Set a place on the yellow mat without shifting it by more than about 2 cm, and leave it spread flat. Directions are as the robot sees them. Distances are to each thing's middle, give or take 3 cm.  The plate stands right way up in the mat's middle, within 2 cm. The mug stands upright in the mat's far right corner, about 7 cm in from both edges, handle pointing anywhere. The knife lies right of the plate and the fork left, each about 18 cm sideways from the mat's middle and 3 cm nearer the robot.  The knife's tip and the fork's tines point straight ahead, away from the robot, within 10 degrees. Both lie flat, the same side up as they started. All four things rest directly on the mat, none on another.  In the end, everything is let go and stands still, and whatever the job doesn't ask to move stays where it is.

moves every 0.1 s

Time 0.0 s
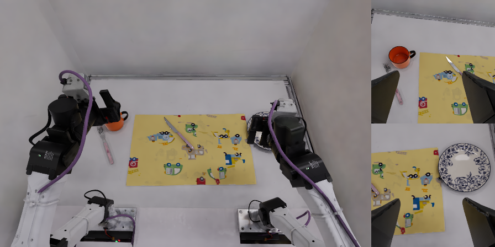C559 R565671345499548588600503500091 L432644355506536593599483500091

R488506508500497500460
R477512515500494500460
R466518521499491500460
R461519525499490500480
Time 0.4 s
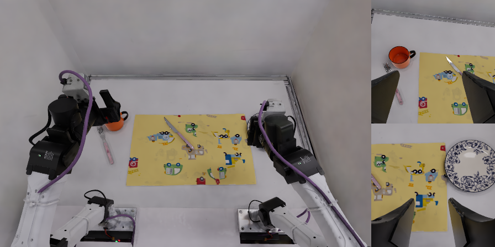C559 R558677347493552585600501508045 L432644355506536593599483500091

R461514526501491501485
R471505521504494502494
R471506520504494502500
R470507520503493502500
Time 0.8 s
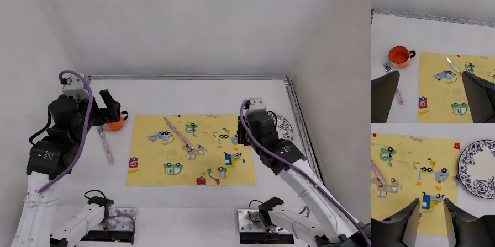C559 R549683352486556582599500516034 L432644355506536593599483500091

R463513522501491502500
R469512518501492501500
R468514517500491501500
R466511517501491501500
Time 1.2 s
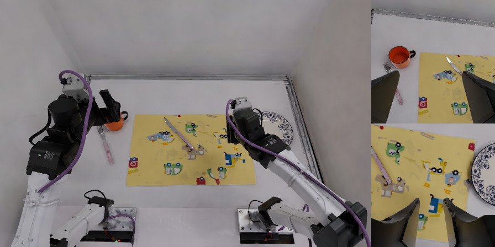C559 R541690356481560577597500524034 L432644355506536593599483500091

R460515520500489501500
R467511516500490501500
R467509517501490501500
R465506518502490501500
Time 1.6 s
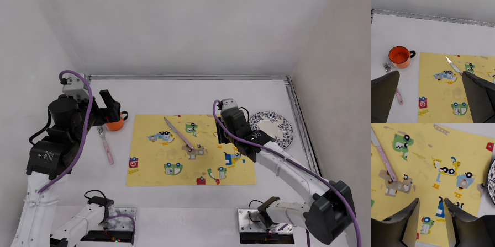C559 R533699359477566571595500531034 L432644355506536593599483500091

R459510521501488501500
R465505519501490501500
R464500521502489502500
R461497523503489503500
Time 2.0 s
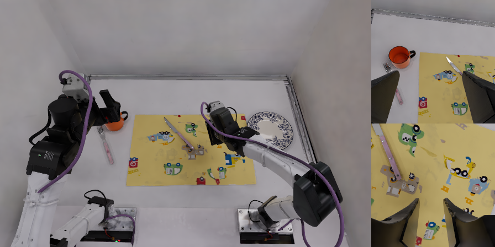C559 R526708361473572564592499539034 L432644355506536593599483500091

R454501526503487503500
R462500521503489503500
R463503519502489502500
R462502520501489502500
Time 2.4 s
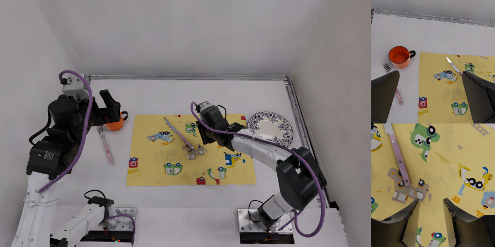C559 R518715365469576558588500547034 L432644355506536593599483500091

R454505525501488502500
R462502521502490502500
R464505518501489501500
R464504518501489501500
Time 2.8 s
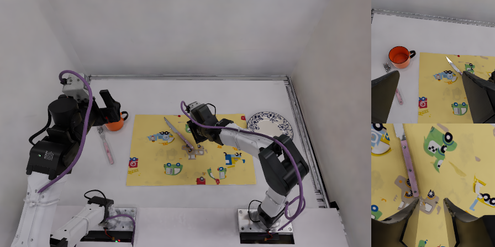C559 R509722369466579552584501554034 L432644355506536593599483500091

R461502522501489502500
R462506519500490501500
R467505515500491501500
R470501513500492501500
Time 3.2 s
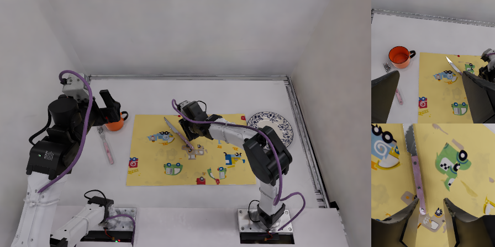C559 R501727373463580547580502560034 L432644355506536593599483500091

R474498511501492501500
R478497510501493501500
R481496508501494501500
R482496507501495501500
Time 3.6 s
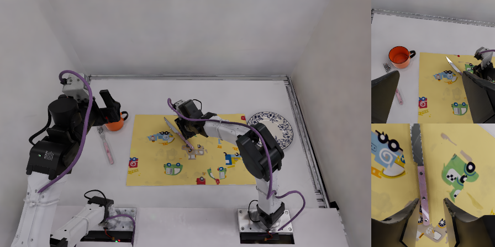C559 R497730376462581544578503563034 L432644355506536593599483500091

R483495507502496501500
R483495507502496501500
R483495507502496501500
R484494507502496501500
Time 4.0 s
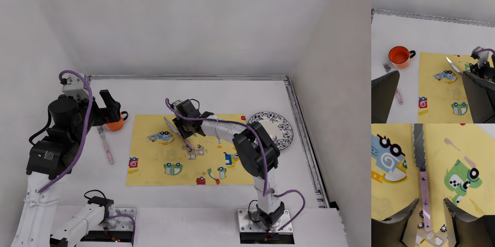C559 R495731377461581543577503564034 L432644355506536593599483500091

R486492505502497501500
R488491504502497501500
R489490503502497502500
R489490503502497502500
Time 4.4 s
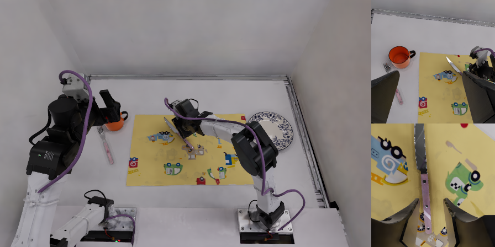C559 R494731377461581543577503564034 L432644355506536593599483500091

R490490503502497502500
R490490503502498501500
R491491503502498501500
R493494502
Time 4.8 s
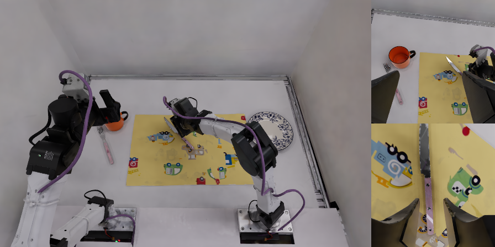C559 R492729378459580544576503566034 L432644355506536593599483500091

R498499500
R502502499
R502502499
R502501500
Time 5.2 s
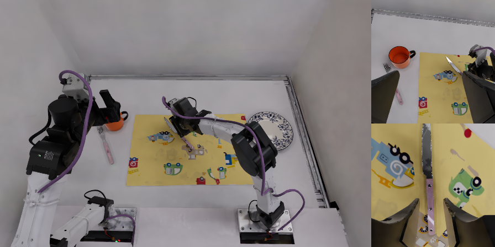C559 R491729378459580543575503566034 L432644355506536593599483500091

hold
R499507498499499499500
R497514496497498498500
R498519496496498497500
R498520496496498497500
R499515496497499498500
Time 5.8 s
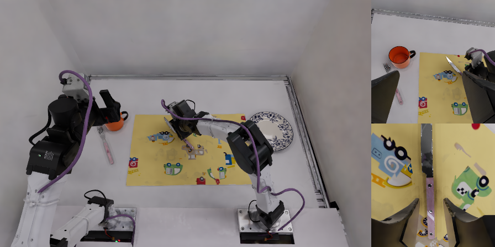C559 R492735377461583539574503567034 L432644355506536593599483500091

R499509497
R498506498499500499500
R498506498
R498508498
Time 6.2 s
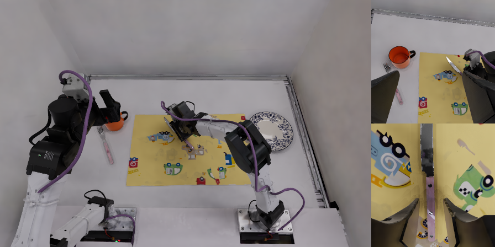C559 R492738376462585538574503567034 L432644355506536593599483500091

R499507499499500499500
R499504500
R499503500
R499502500
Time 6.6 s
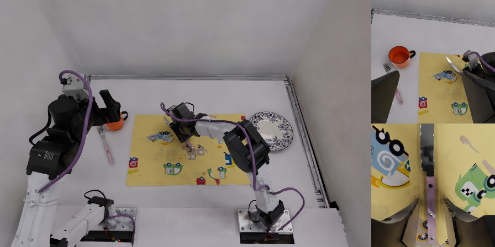C559 R492740376463585537574503567034 L432644355506536593599483500091

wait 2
R499502500
R499502500
R499502500
R499502500
R499502500
hold
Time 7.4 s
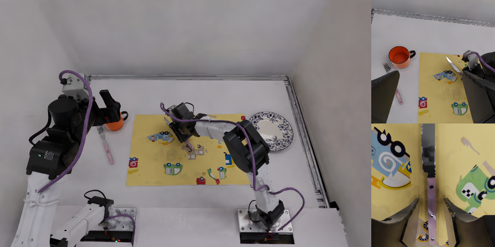C559 R492739376463585537574503567034 L432644355506536593599483500091

hold
R501502499
R501502499
R502502498
R502502498
R502502498
R502502498
R502502498
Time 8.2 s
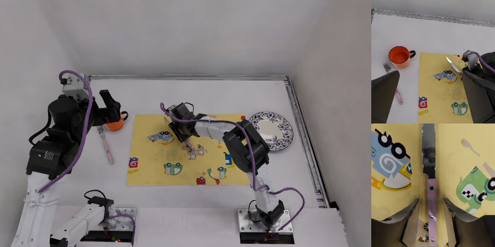C559 R491740376462585538574503567034 L432644355506536593599483500091

R502501498498500499466
R502501498498500499466
R502501498498500499477
R502502497498500499489
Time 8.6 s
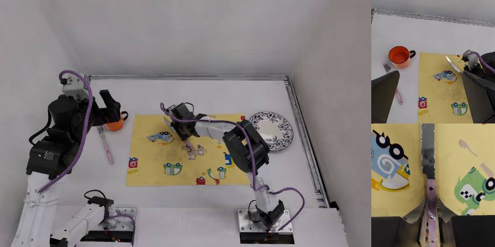C559 R491739377463584539574502567012 L432644355506536593599483500091

R501502497498500499489
R502501497498500499489
R502496497
R502489497499500500490
R502479497500501501490
R503469498501502501490
R503470498
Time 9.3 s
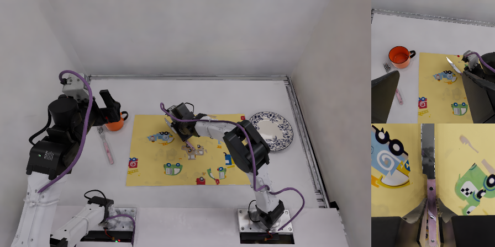C559 R492739375464586537574503567012 L432644355506536593599483500091

R501470501502501502490
R497471505504501504490
R495472508505501504490
R495472508506501505490
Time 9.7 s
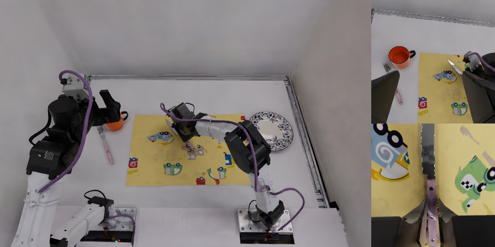C559 R494739374465587535574503567012 L432644355506536593599483500091

R495473509506501505490
R494474509506501505490
R494478510505501504490
R495487508504501503490
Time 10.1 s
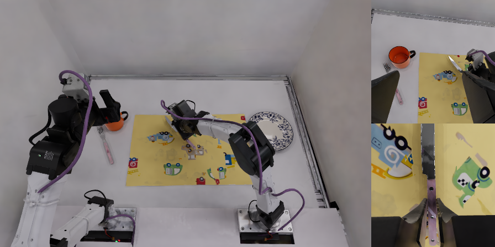C559 R493733375463585538574503567012 L432644355506536593599483500091

R496495507502501502490
R498500504
R498500504
R498500504
